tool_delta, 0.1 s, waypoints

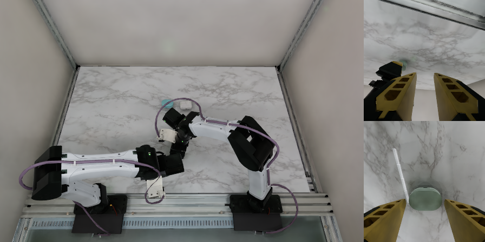R -10 926 403, -22 97 2, 16 2 99, 73. L -96 844 277, -6 94 33, -98 1 -21, 31. Camera 956, 1 86 50, 100 -1 0

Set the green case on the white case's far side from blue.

R501500511499502499492 L499499500499500499500
